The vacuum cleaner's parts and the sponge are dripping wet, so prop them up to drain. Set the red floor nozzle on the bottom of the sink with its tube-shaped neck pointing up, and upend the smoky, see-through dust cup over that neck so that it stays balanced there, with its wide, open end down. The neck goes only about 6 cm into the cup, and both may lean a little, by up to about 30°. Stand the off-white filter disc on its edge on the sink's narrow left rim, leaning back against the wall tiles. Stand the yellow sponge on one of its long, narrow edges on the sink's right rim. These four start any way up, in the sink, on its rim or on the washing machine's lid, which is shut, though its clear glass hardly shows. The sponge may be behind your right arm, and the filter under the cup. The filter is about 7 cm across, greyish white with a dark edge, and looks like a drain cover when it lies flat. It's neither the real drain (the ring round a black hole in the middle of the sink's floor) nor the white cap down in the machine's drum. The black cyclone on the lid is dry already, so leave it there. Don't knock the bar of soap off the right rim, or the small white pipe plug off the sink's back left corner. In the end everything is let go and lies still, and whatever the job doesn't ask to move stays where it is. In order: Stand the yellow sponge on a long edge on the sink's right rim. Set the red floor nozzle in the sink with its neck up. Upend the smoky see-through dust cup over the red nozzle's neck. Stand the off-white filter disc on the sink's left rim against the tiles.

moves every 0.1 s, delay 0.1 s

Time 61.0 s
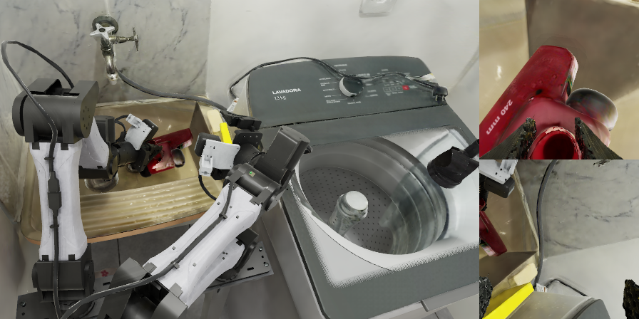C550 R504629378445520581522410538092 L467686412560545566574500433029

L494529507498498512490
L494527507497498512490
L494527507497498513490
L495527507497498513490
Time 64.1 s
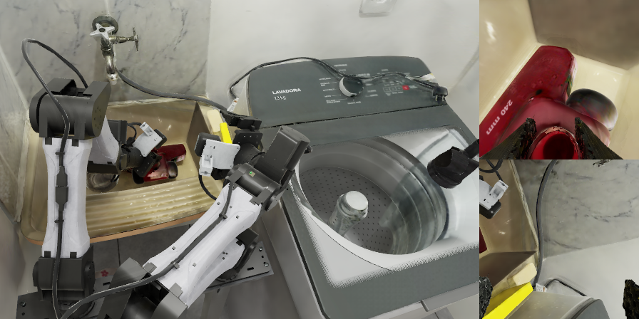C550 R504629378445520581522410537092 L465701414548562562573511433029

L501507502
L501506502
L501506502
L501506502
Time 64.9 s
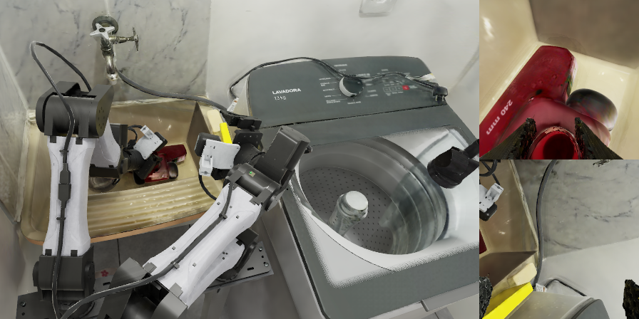C550 R504629378445520581522410537092 L466704416548561563573512433029

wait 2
L500500500500500500522
L500500500500500500522
L500500500500500500520
L500504496
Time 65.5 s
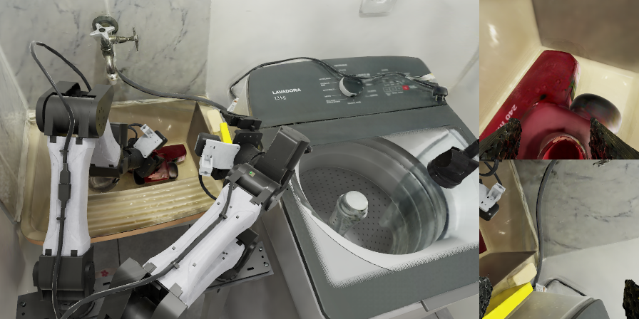C550 R504629378445520581522410537092 L466703417548559565573514433050

L500506493496500500500
L500506493496500500500
L500506493496500500500
L500506493496500500500
L497502489496500500500
L494497485497500500500
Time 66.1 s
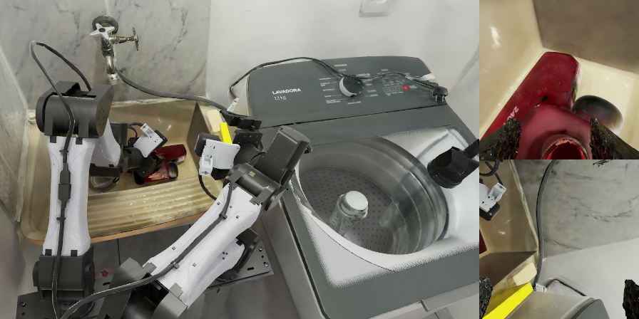C550 R504629378445520581522410537092 L466703417548559565573514433050

L488488478
L484478474
L477466477502497499540
L475463478503495499540
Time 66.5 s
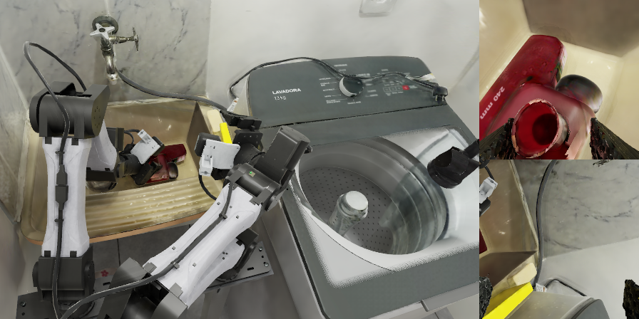C550 R504629378445520581522410537092 L464702410548562562573511432060

L482473482502488498525
L489482487501482497505
L492486492501476497500
L491482498503472497500
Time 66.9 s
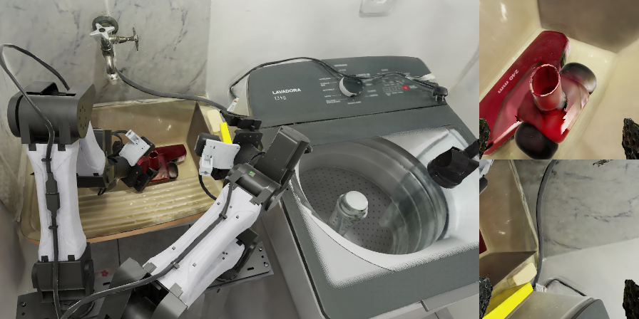C550 R504629378445520581522410537092 L459697402543563565579509439093

L491474500506470498500
L488471499507468498500
L485469495508466498500
L482467492508465498500
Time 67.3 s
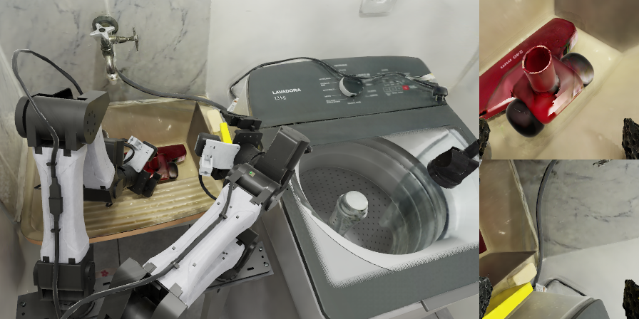C550 R504629378445520581522410537092 L461695397528565571590508457093

L476465487509465498500
L469464483510464498500
L458467484510465498500
L450470486510467498500
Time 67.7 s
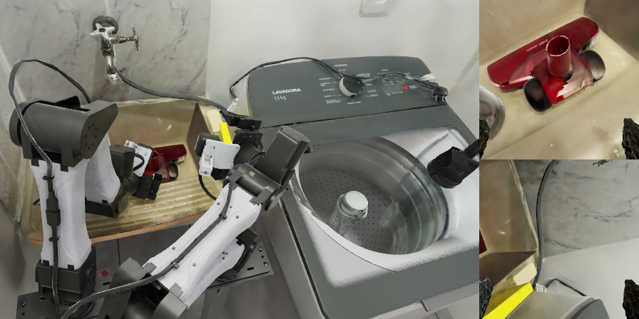C550 R504629378445520581522410537092 L458690389509564577598509482093

L458475494509475498500
L457477498509478498500
L457479501509480499500
L463482500508483499500
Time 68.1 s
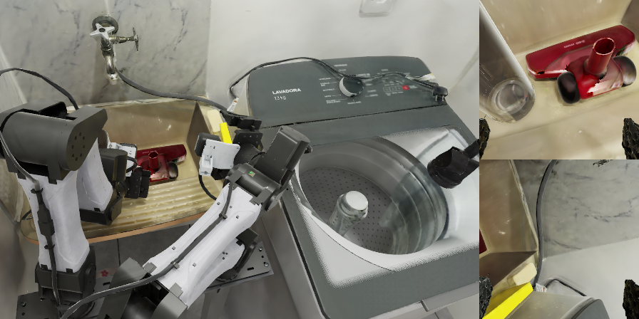C550 R504629378445520581522410537092 L448686386494561579600508502093

L466482501507484499500
L469482503508486499500
L469482504508486499500
L476486503506489500500
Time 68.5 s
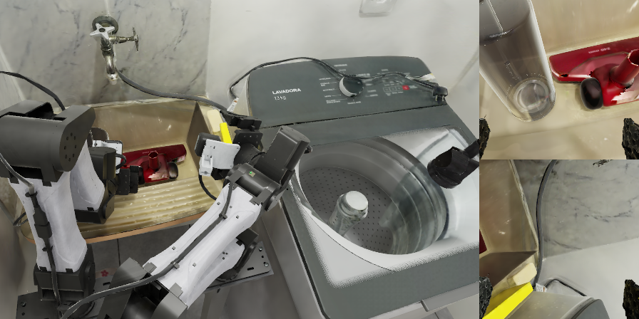C550 R504629378445520581522410537092 L441684386486560579599507512093

L479486504507490499500
L480485506507490499500
L479485507507489499500
L480485508507489499500
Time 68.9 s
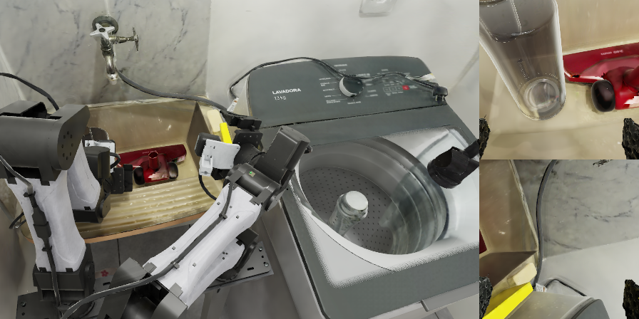C550 R504629378445520581522410537092 L437684386483560578598506517093

L482485508507490500500
L481486510508490500500
L481488511508489499500
L481488512508489499500
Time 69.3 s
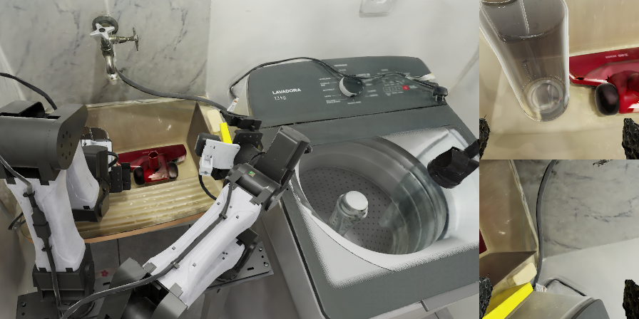C550 R504629378445520581522410537092 L436683386481559579598505520093

L483488510507490500500
L484488508507491500500
L485489507506492500500
L486489507506492500500
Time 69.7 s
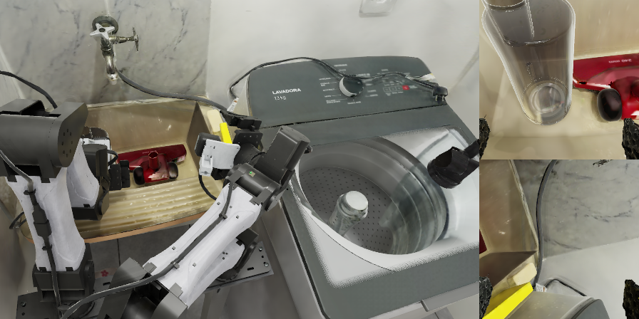C550 R504629378445520581522410537092 L435683388480558579597504522093

L486489507506492501500
L489490506505494501500
L492493504504496501500
L495496502502498500500
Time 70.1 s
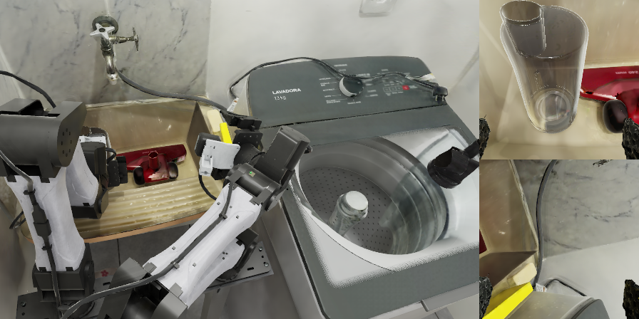C550 R504629378445520581522410537092 L432681389476555580596503527093

L498499501
L500500500
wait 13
L499504506
L496507513
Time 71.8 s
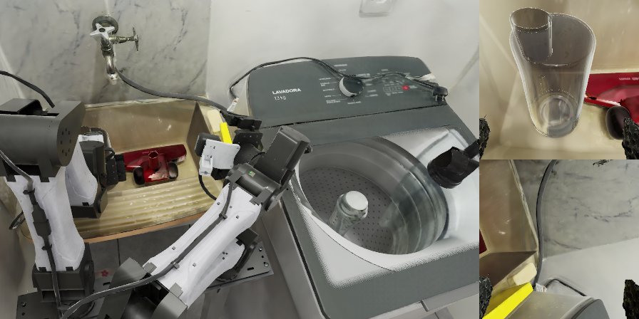C550 R504629378445520581522410537092 L431681390474554580596503529093

L492510522
L489509529501500501500
L489508531
L490508531501502503500
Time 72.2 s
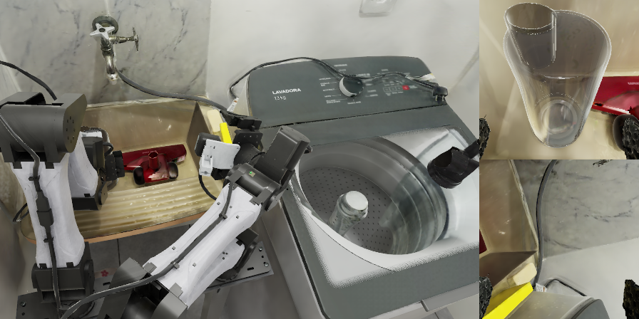C550 R504629378445520581522410537092 L428685396473555579595503531093

L492510528501502502500
L493511525501502502500
L496509516
L497507513
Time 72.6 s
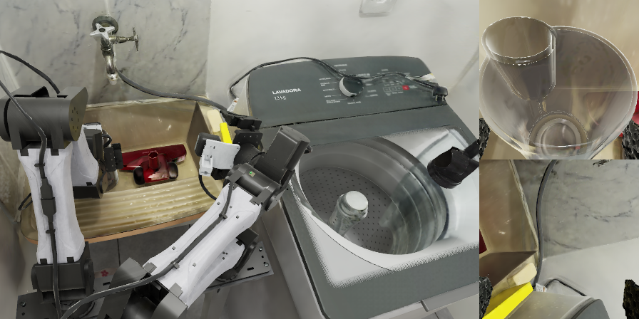C550 R504629378445520581522410537092 L424689405472555579595503531093

L498504512
L497504514
L498503510
L498504507
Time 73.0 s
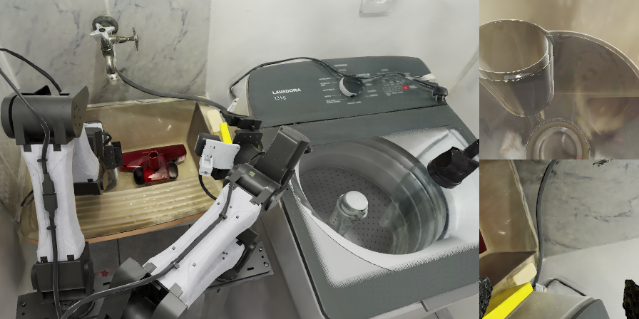C550 R504629378445520581522410537092 L423690408473554579595503531093

L499504506
L499505508
L499503508
L499504507
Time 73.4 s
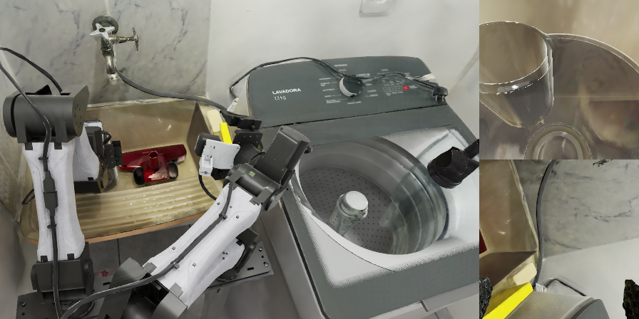C550 R504629378445520581522410537092 L423692410473554579595503531093

L498504507
L499504505500501501460
L500503503500501501460
L500503500499501501460
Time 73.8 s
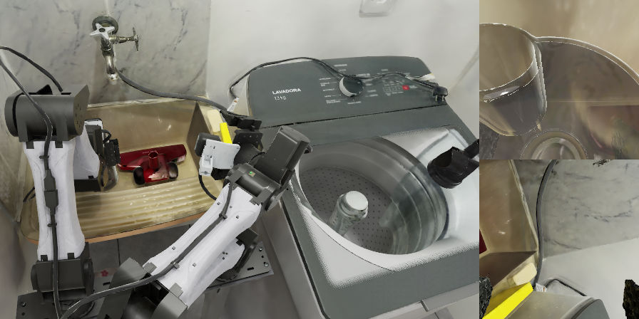C550 R504629378445520581522410537093 L423692412474554580595503530079

L500503500499501501460
L500503500499501501460
L499503500
L499503500
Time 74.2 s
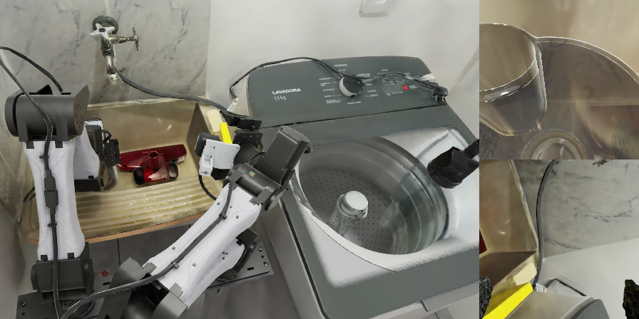C550 R504629378445520581522410537093 L423692412474554580595503530079

L499503500
L499502500
L499502499
L500502499
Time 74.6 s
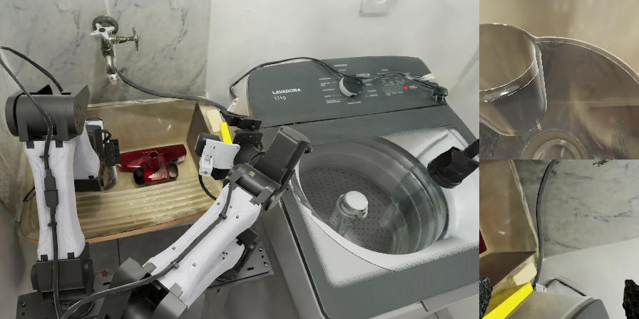C550 R504629378445520581522410537093 L423692412474553581596504529079

L500502499
L500502499
L500502499
L500502499
L500502499
L500502499
L500502499
L501502499
L500502498
L500502498
L501502498
L501502499
L500502498
L500502499
L500502499
L500502499
L500502499
L500502499
L500502499
L502496496
L503489493
L505480488499499501490
L507470484500498503490
L512457487503495509490
L515443496509492516490
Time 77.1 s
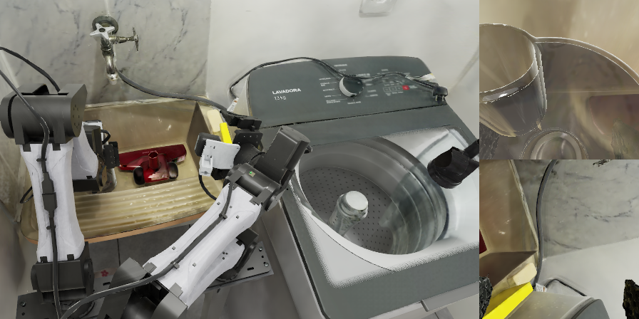C550 R504629378445520581522410537093 L423691408473557577595506529079

L525430505513492520490
L530420508516491522490
L517430507515491517490
L518430507516490515490
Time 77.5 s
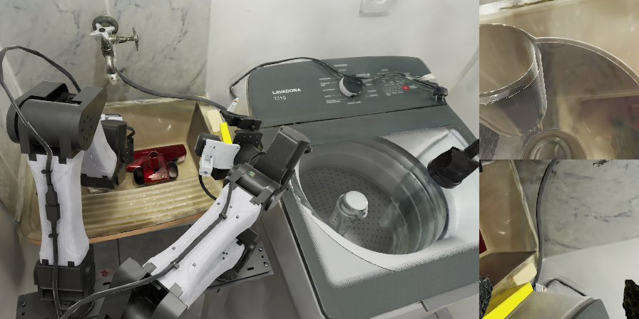C550 R504629378445520581522410537093 L434680408463551578593521530079

L522430507516490515490
L530425511517491515490
L526430513518494510490
L523429513518493508490
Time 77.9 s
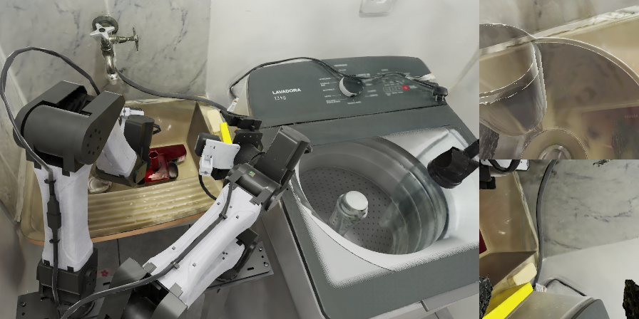C550 R504629378445520581522410537093 L443671409455542579588533533079

L522434511516492507490
L529433512515493506490
L535435515514496500490
L528440513512497496490
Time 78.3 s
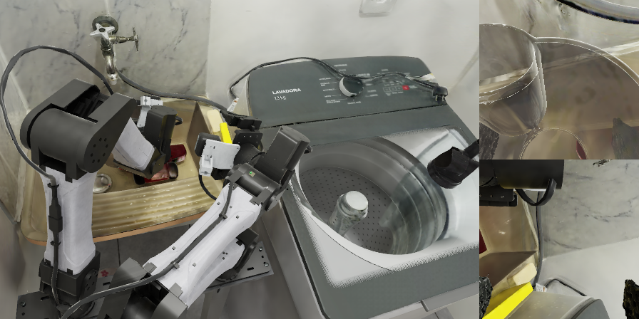C550 R504629378445520581522410537093 L452662413450534580585539536079

L516448509510496495490
L512458508507497488490
L513464509504499483490
L513465508506500484490
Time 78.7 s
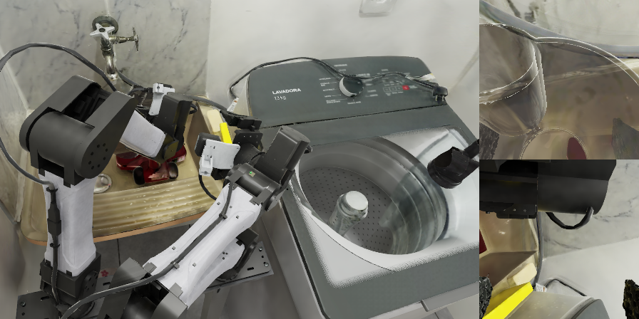C550 R504629378445520581522410537093 L457656416451537579585538535079

L512468508505503480490
L510473507503504477490
L508475508502504474490
L507473510503503473490
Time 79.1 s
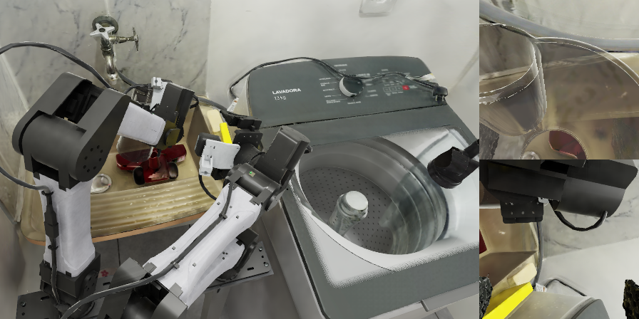C550 R504629378445520581522410537093 L460658417460550576591528530079

L508470509505503477490
L510471509505503478490
L511471509505504478490
L511471509506504480490
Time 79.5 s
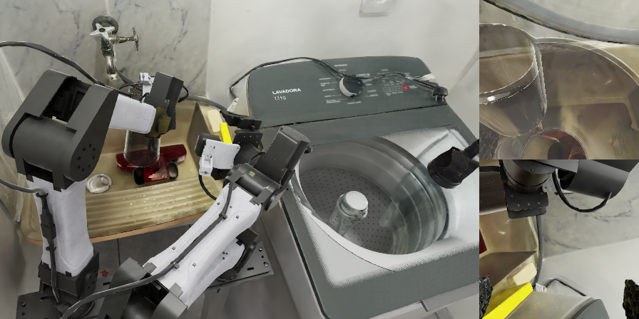C550 R504629378445520581522410537093 L459660418471563572595513527079

L510469509507503483490
L510463511510502487490
L509459512512501490490
L508457513513500493490
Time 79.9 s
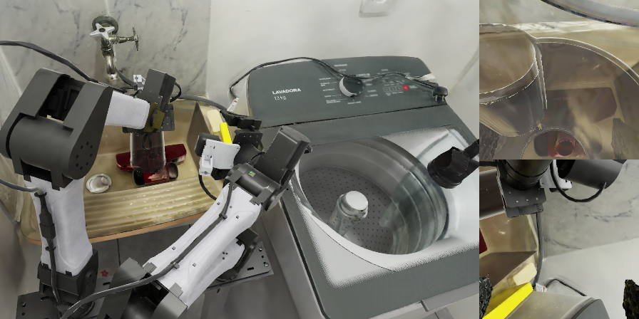C550 R504629378445520581522410537093 L460664416481571568597503524079

L506456513514499494490
L505456513514499495490
L505456513514499495490
L504459512513499496490
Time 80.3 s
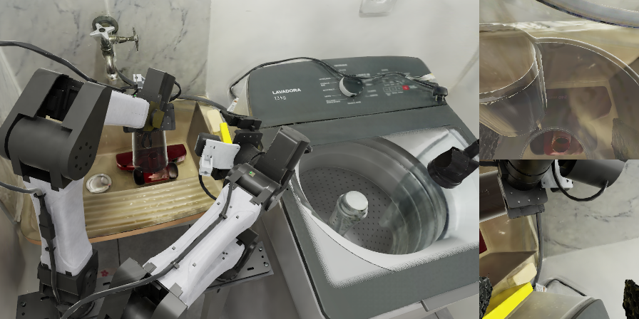C550 R504629378445520581522410537093 L461662417483571568597501524079

L503468511511499497490
L503481508507499498490
L502493505504500499490
L502498503
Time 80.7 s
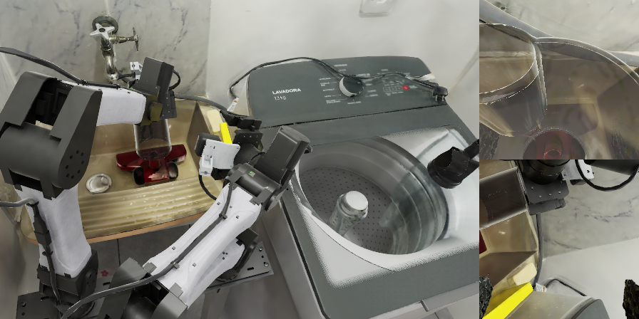C550 R504629378445520581522410537093 L461653419484565574597495524079

L501499502
hold
hold
L500503499
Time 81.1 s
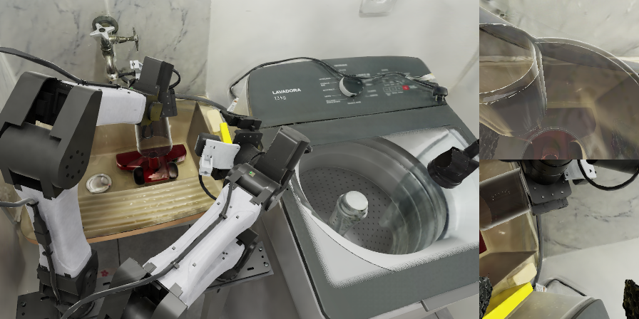C550 R504629378445520581522410537093 L462652420485564576597494524079

L500503499
L500504499
L500504498
L499504499
L499504499
L499504499
L500504499
L500503499
L499504499
L499503499
L499506499
L499509500
L499511500
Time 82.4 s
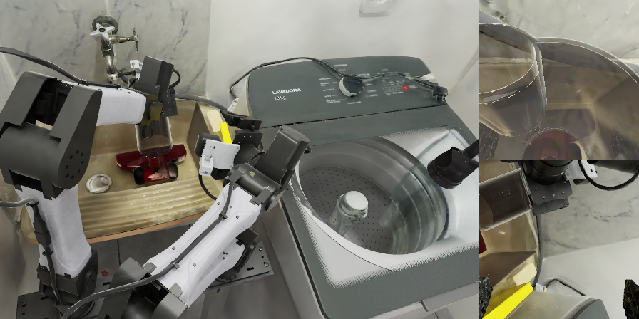C550 R504629378445520581522410537093 L462652420485563576597494524079

L499514501
L499517501
L498519501
L498521501497500501490
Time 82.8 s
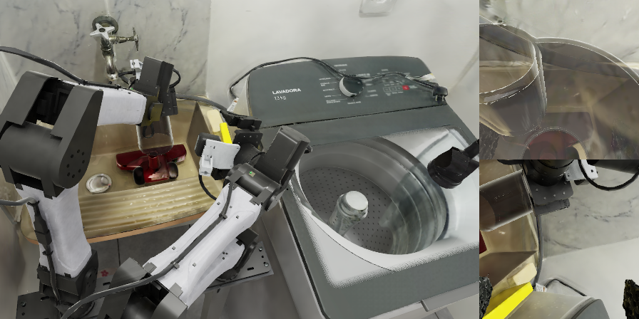C550 R504629378445520581522410537093 L462652421485562577597493524079

L497521502497500501490
L497520502497500501490
L496520503497500501490
L495519503497500501490
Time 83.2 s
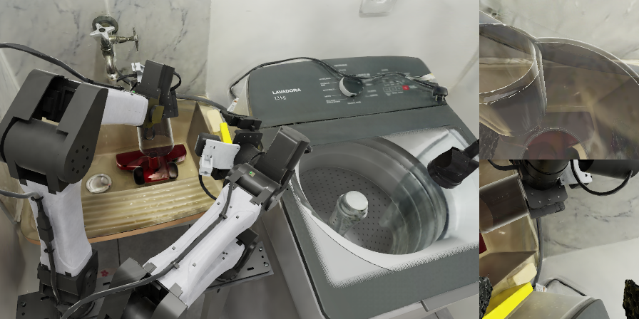C550 R504629378445520581522410537093 L462655422485562577597493524079

L495518503
L495518504
L495517505
L496517505
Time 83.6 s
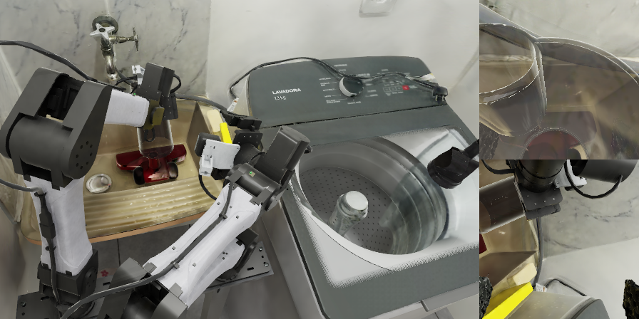C550 R504629378445520581522410537093 L462658423485563576597494525079

L496516505
L497516505
L497515505
L497515504
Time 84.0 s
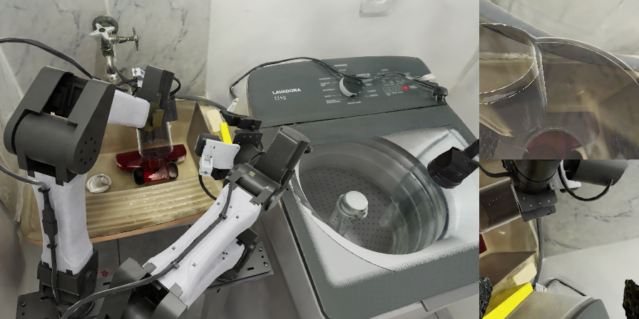C550 R504629378445520581522410537093 L461661424484563576597494525079

L497516503
L497516503
L498518502
L497520500
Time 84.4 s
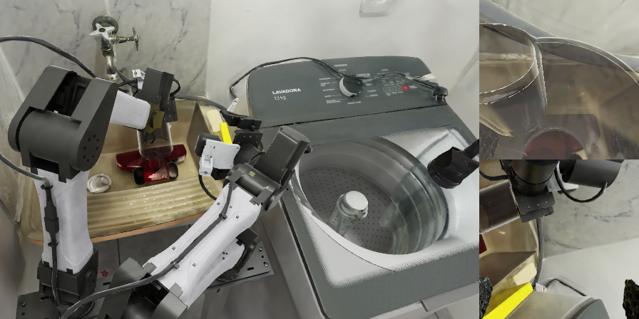C550 R504629378445520581522410537093 L461662425484562576596494525079

L498520499497501501490
L497521498497501501490
L497523498497501501490
L497523497497501501490
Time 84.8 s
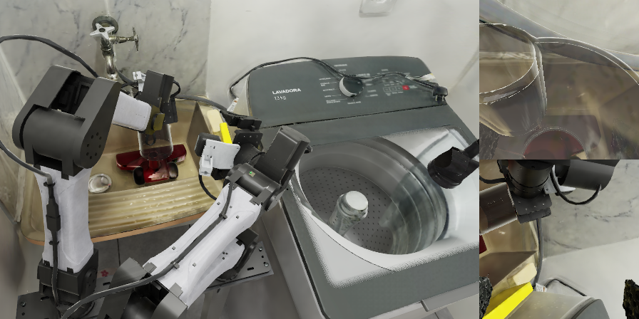C550 R504629378445520581522410537093 L461664426484562577597494525079

L497523497497501501490
L497522497497501501490
L497521498497501501490
L497521497497501501490
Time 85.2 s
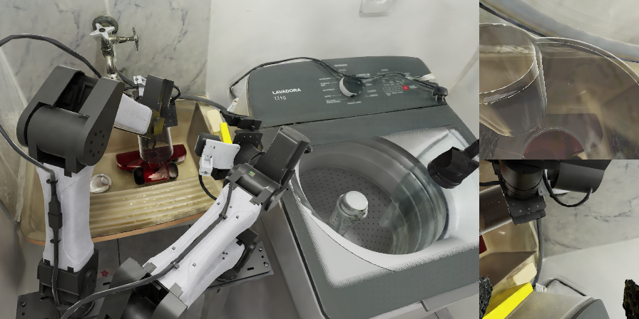C550 R504629378445520581522410537093 L461667426484562577597494525079

L497522497497501501490
L497522496497501501490
L497523497497501501490
L497522497497501501490
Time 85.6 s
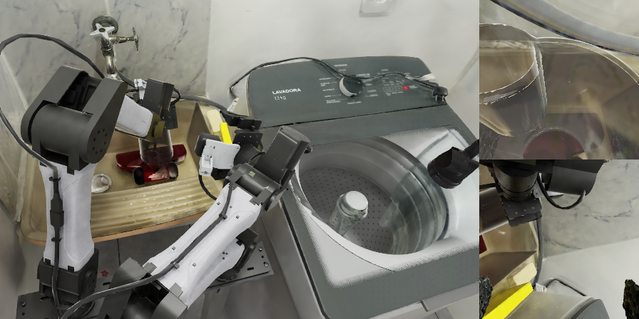C550 R504629378445520581522410537093 L461669426484562577597494525079

L497522497497501501490
L497522496497501500490
L497522497497501500490
L497522497497501500490
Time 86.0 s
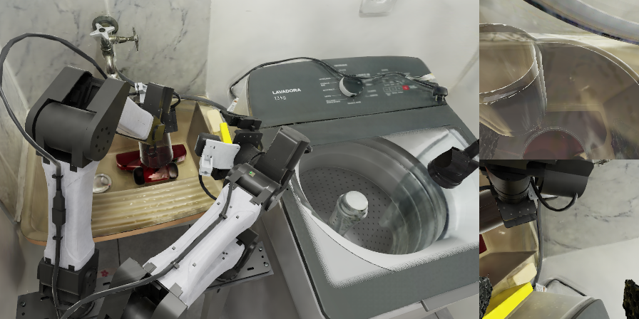C550 R504629378445520581522410537093 L461672425484562577597494525079

L497523497
L497523497
L497520497
L497516497
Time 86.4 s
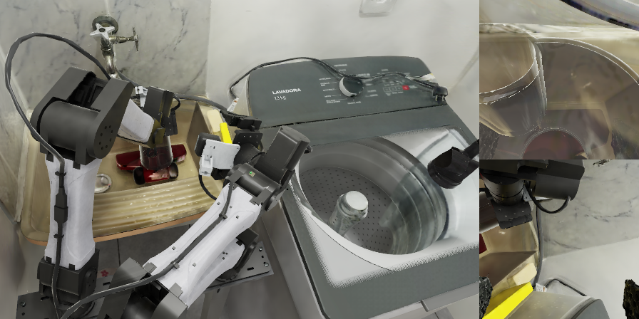C550 R504629378445520581522410537093 L461675425484563576597494525079

L497514497
L497513497
L497514496
L497514496
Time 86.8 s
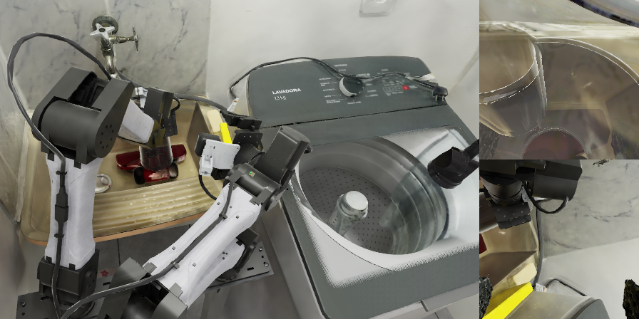C550 R504629378445520581522410537093 L461676426484562576597494525079

L498513496
L499508498
L500508497
L500500500500500500490
